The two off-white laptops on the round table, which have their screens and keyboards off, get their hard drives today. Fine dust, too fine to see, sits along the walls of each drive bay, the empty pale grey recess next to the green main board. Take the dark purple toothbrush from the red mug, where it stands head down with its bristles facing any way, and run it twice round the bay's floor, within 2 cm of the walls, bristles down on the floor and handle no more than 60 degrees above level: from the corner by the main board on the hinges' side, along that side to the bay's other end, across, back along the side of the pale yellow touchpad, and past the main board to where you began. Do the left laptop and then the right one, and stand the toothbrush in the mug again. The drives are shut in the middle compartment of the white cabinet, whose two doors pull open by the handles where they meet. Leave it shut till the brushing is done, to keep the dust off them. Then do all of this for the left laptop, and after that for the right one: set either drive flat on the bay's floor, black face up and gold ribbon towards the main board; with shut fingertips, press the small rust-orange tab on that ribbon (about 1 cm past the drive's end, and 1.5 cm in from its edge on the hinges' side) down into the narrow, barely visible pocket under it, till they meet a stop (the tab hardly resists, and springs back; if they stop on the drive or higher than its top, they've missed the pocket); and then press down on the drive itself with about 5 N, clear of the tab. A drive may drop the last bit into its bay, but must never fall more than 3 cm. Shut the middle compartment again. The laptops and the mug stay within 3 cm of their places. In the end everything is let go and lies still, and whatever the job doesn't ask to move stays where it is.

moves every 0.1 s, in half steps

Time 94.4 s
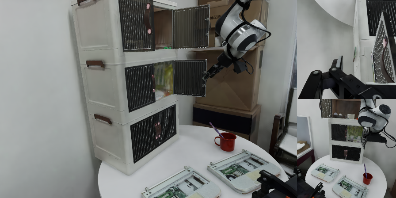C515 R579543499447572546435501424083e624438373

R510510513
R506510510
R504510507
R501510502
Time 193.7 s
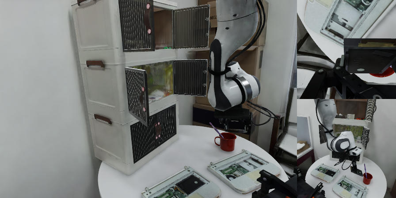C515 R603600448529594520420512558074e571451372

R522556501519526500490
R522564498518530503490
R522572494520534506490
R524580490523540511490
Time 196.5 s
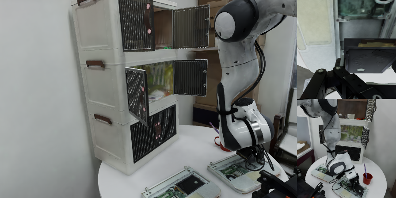C515 R617632443532591528456488589074e576480387

R499494498
R498494497
R498496497
R498496497
R498496497
R498496497
R498494497
R498494497
R497502495502502499490
R493510493
R495520491
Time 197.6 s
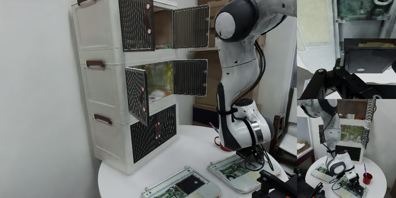C515 R616632442531591528457488589074e576480387

R497528492
R502532496
R504536500
R507532503504502495490
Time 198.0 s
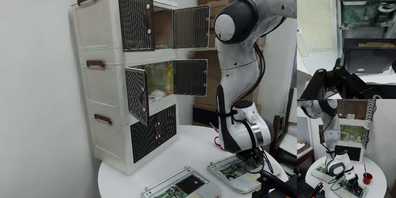C515 R616634441531591527457488590074e576482387

R508528502504500495490
R512522500504500495490
R514518496505500497490
R516516499501502494490
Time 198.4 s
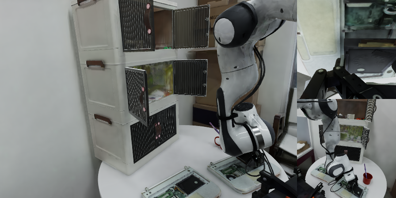C515 R616636440532591527456488589074e575484387

R514516500497502495490
R515516505493502493490
R516516511490502492490
R519516512489502490490
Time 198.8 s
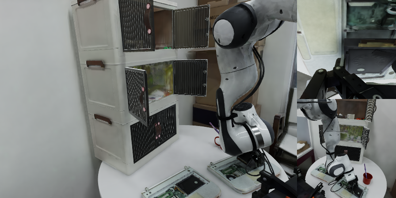C515 R617637440533591525456491590074e575484387

R518516514489502490490
R519516516491502489490
R519516516491502489490
R516516514495502491490
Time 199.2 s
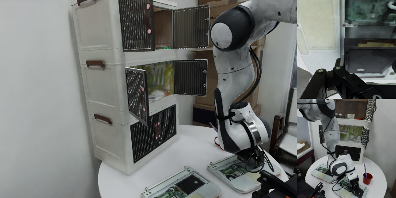C515 R618637442535591520456497590074e572485385

R514514510496502493490
R511514507499502494490
R512512504
R510512505
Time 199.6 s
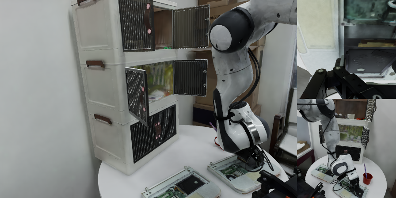C515 R619638442536591519456498590074e571486385

R510510505
R508510505
R505508504
R507504503
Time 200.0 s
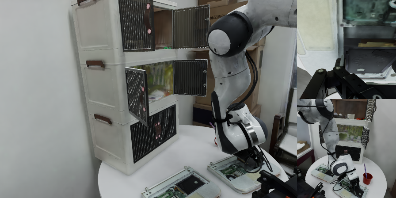C515 R619639442538591519457499590074e569488384

R507502503
R507498503
R508496502
R508496502
R508496502
R508496502
R507496500
R507496500
R506496501
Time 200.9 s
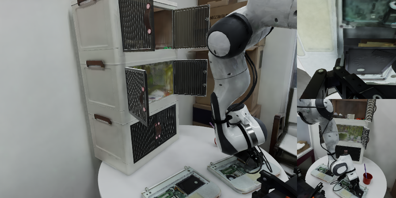C515 R619639442538591519457499590074e568489384

R503498501500500500514
R500498500
R500496500500500500505
R493498497
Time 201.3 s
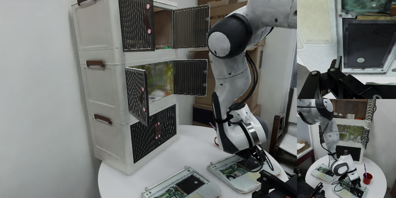C515 R622638444539590520457499590082e569488384

R479488489
R473474486
R466456483496498505500
R461438482496498505500
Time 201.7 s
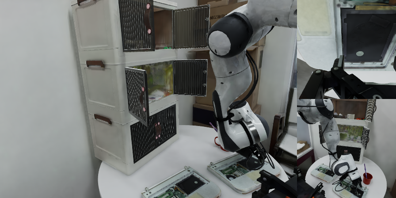C515 R623635445540589520457498590079e568487384

R428448474497498502460
R405462467496498500460
R390480460496498500460
R399492459497498499460
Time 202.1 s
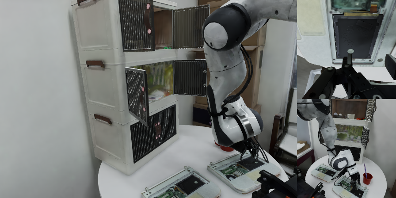C515 R615630446540589521456499590051e563483379

R419504461497500499460
R440514464497502499460
R456520471499504498464
R466522476499504498474
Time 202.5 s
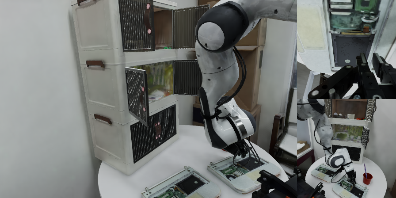C515 R608630443540589521455500589012e557483375

R471526480499502498484
R473530484500502500494
R474532485
R477534486
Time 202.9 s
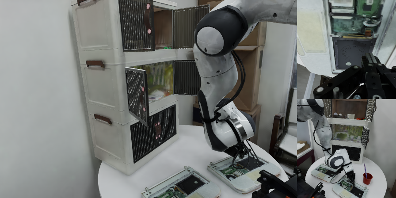C515 R608632443541589520455500589000e555485374

R475536487
R473530486
R473526486
R472520485
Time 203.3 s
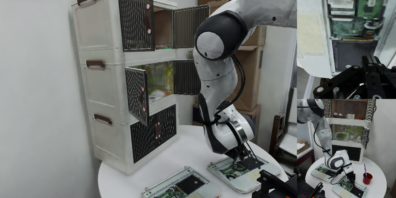C515 R608634443542588521455500589000e555487374

R472518485
R472516485
R472516485
R473516484
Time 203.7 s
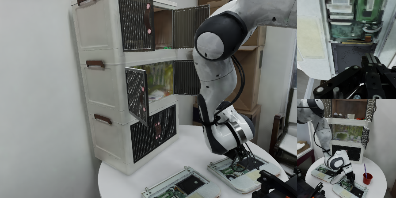C515 R606635442541589520456500590000e555488373

R480512487
R490506492
R498502497
hold
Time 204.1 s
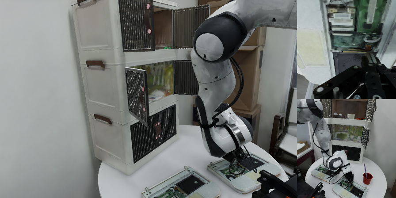C515 R604636441541589520456500590000e554489372

R504498502
R504498502
R504498502
R504498502
R504498502
R502498503
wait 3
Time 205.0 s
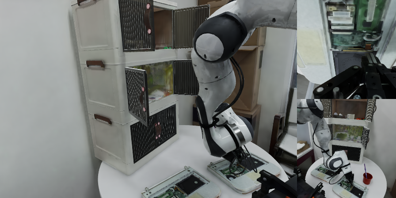C515 R605636441541589520456500590000e554489373

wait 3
R496504498
R496510498
R496516498
R496522498
R496522498
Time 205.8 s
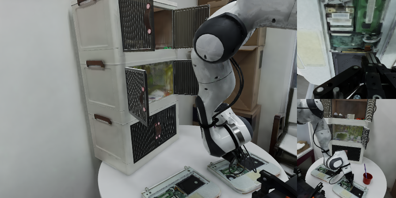C515 R604637441541589520456500590000e554489373

R496526498
R496528498
R496524498
R496520498
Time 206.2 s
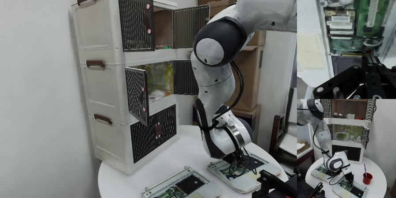C515 R604639441541589520456501590000e554491373

R498516497
R496512498
R496510498
R496510498
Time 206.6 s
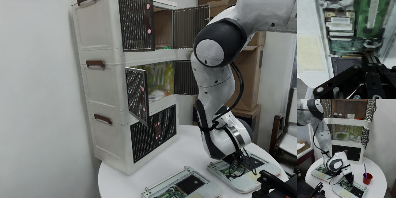C515 R604639441541589520456500590000e554492373

R496510498
R498510497
R496510498
R496510498
R496510498
R496510498
R496510498
R496510498
R496490498
R496468498
R516460499
R533454501
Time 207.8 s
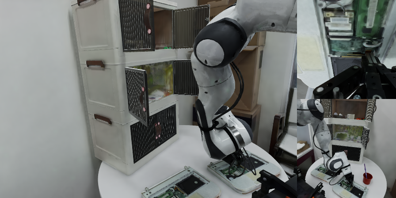C515 R605639441541589520457500590000e555492373

R556456503
R566460504
R562464502
R544480499497494502500
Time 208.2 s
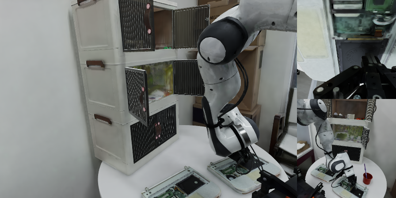C515 R614638443542589520459499591000e559491377

R526488496497492502500
R510492496498492501500
R500494500498492501500
R497496502500492500500
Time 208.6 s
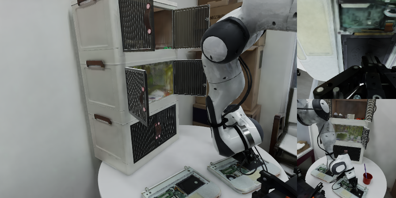C515 R617639442541589519459499591000e562490380

R497498502499492498500
R497502502499492498500
R497506502499492498500
R497510502499492498500
R497514502499492498500
R497514502499492498500
R497514502499492498500
R497514502499492498500
R497514502499492498500
R497514502499492498500
R497514502499492498500
R497514502499492498500
R497514502499492498500
R497514502499492498500
R497514502499492498500
R497514502499492498500
R497514502499492498500
R497514502499492498500
R497474502499492498500
R497434502499492498500
R492394510497484499514
R491354515497476499500
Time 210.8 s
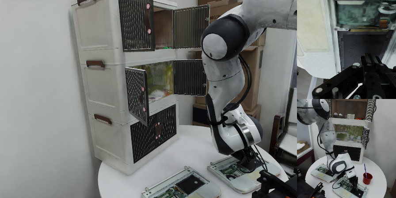C515 R616635444541589521457499590008e563487380

R484340524496462500510
R479344527495452503500
R474358526493444504509
R476372526493440504509
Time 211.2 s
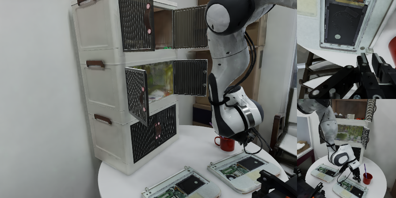C515 R613617452535589529439499579019e568471380

R472382527496440505519
R467386527497438507510
R462388526499438506519
R459388525500438504511
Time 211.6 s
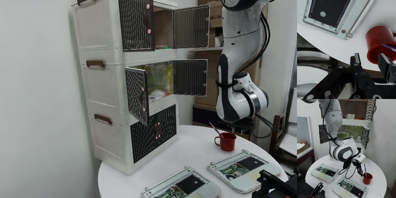C515 R609605460524590537419497559038e579459381

R458388524502438503520
R454390521502436503510
R453392520504436502520
R452392518506436501511
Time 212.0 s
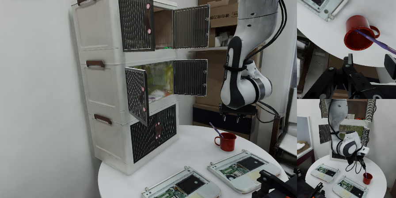C515 R602592468510589544406494534058e591449380

R451392516506436499515
R449394513508438497506
R446398508510438496506
R444400504510438494500
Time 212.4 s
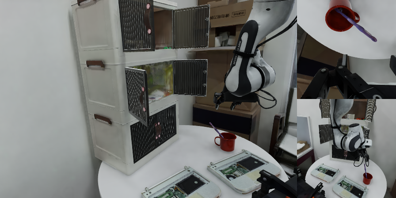C515 R595578475496586550400493506069e604441377

R443402503509438492500
R442404501510438489500
R441412508509444488500
R441422515510448486500
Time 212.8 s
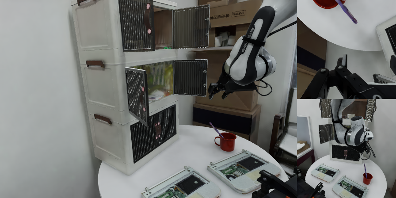C515 R586565479484583554402495478070e614437374

R448448525506464487500
R452474532503476489500
R453494538499486491500
R450504545497488492500
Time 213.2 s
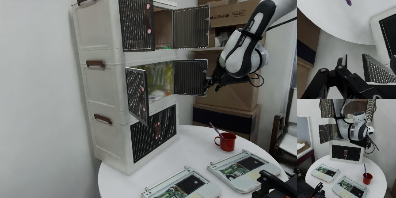C515 R580558486481582554405498470070e617437373

R448514549499490494500
R446516550499490494500
R450518529499492494500
R453518508497492495500
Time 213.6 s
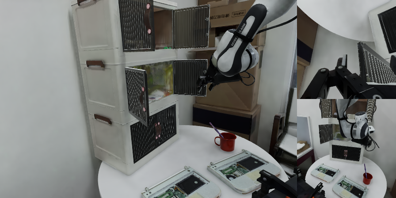C515 R574558493480582554405498468070e616440377

R453516482497492495500
R454514463499490494500
R448512443499486494500
R443510427500482496500
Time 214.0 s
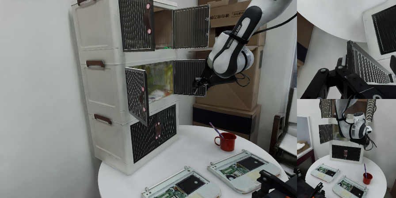C515 R567560491478582553407498464070e613441377

R435506413502480496500
R428500406504476495500
R431494411504476495500
R420488416506474494500
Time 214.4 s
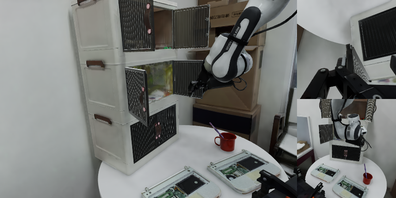C515 R559562482474582551409497458070e610440376

R411484421507474496500
R412484430508474497500
R403482438510474496500
R402482445510472496500
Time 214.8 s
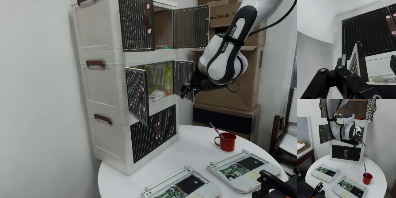C515 R546561475468580550413496450070e605439375

R416488448509474495500
R419490456507474496500
R418494466507474496500
R420496474507474496500
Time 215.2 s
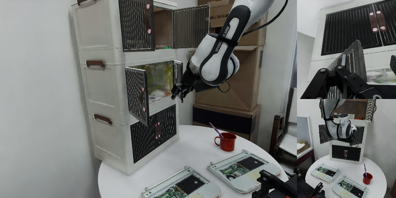C515 R533560471463579548418497442070e601439375

R412500487508472497500
R404506496506470499500
R409512502505472497500
R417516511505474497500
